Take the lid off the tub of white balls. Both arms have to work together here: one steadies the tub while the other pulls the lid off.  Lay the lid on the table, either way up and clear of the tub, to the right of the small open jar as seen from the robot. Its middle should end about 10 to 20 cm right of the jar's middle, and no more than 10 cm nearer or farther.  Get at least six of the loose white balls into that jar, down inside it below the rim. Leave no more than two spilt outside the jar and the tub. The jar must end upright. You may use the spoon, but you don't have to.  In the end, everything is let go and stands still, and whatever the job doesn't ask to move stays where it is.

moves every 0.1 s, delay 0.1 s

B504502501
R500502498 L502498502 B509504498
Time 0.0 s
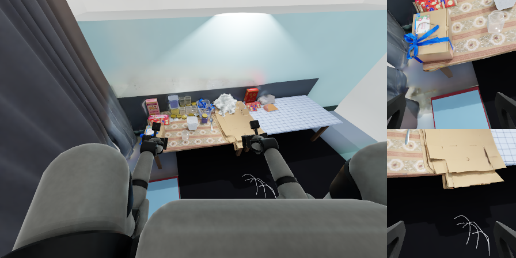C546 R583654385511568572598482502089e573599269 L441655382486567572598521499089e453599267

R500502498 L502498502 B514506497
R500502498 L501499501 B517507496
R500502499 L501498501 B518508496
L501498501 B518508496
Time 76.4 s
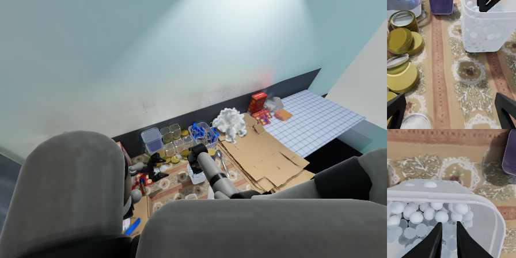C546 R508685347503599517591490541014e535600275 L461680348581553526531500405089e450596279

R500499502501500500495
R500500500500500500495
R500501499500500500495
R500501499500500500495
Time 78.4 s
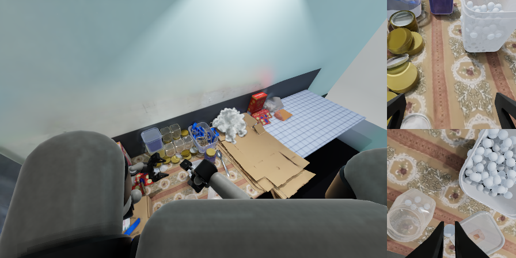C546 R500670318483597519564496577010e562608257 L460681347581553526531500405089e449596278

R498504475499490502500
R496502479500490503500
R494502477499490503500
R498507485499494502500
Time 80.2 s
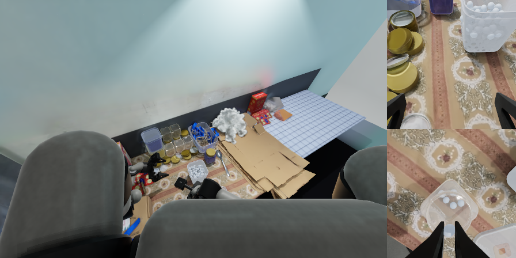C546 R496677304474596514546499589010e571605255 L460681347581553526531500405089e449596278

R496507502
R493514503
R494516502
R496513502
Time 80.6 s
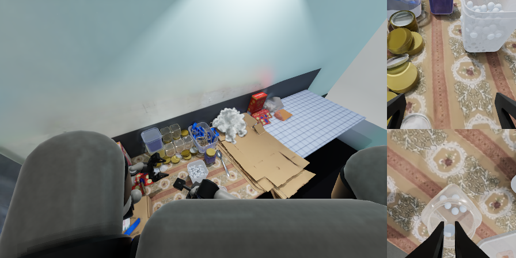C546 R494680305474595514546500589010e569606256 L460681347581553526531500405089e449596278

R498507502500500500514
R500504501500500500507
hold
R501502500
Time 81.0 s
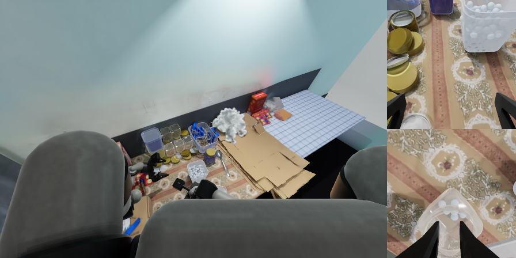C546 R493682306473595514546500589018e568606256 L460681347581553526531500405089e449596278

R501502500
R501502500
hold
R503490498
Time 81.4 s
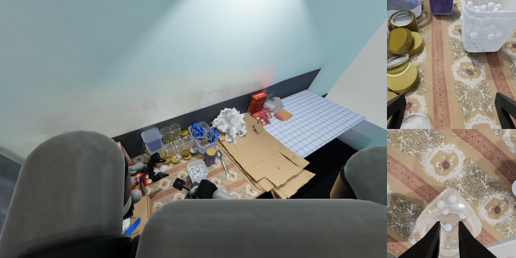C546 R493682306474595514546499589018e568606256 L460681347581553526531500405089e449596278

R506479496
R507466496501500502540
R508464493501500504540
R506468495502500506539
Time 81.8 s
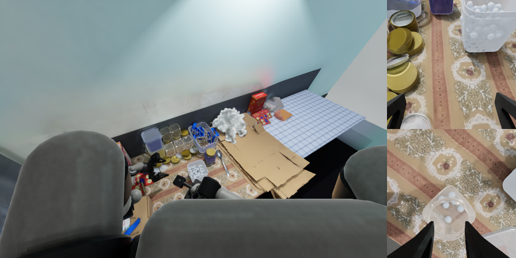C546 R494672306471594516547499588041e571605255 L460681347581553526531500405089e449596278

R504475496503499506519
R503485496502499504508
R502491494
R500496494
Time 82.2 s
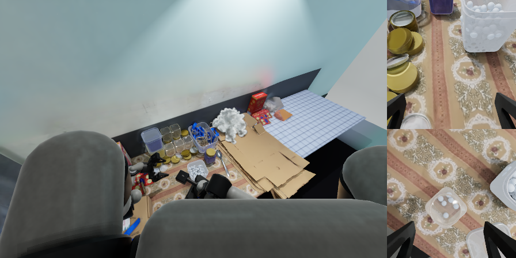C546 R496662306465591520547498588069e577604253 L460681347581553526531500405089e449596278

R500500495
R501503495
R501502495
R501502495
R501502495
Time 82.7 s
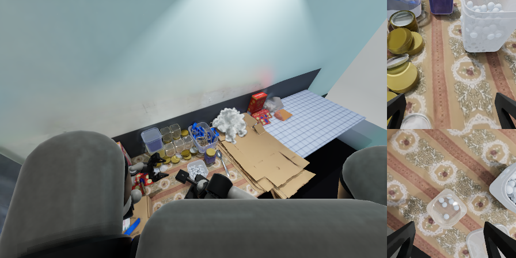C546 R495661306464591520546499589069e578603253 L460681347581553526531500405089e449596278

R501502496
R500501497
hold
hold
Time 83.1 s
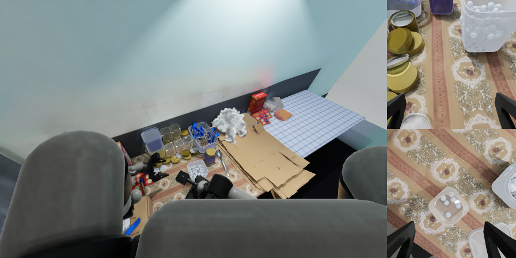C546 R496662305464591519546499589069e578603253 L460681347581553526531500405089e449596278

hold
hold
hold
hold
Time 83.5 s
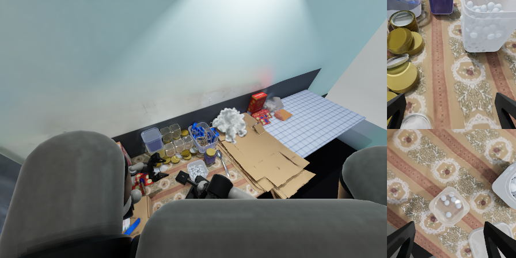C546 R496662305464591519546499589069e578603253 L460681347581553526531500405089e449596278

hold
hold
hold
hold
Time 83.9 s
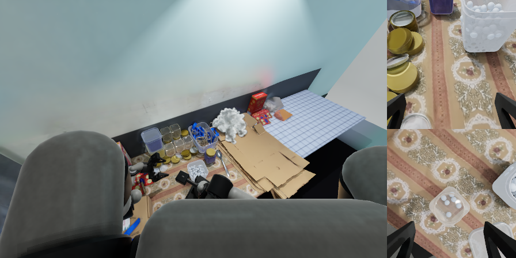C546 R496662305464591519546499589069e578603253 L460681347581553526531500405089e449596278

hold
hold
hold
hold
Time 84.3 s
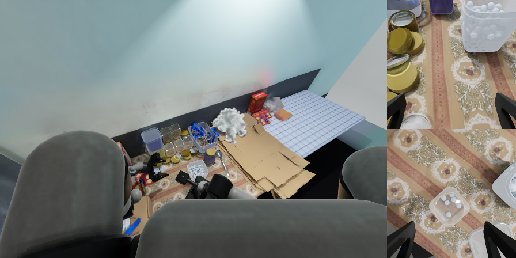C546 R496662305464591519546499589069e578603253 L460681347581553526531500405089e449596278

done
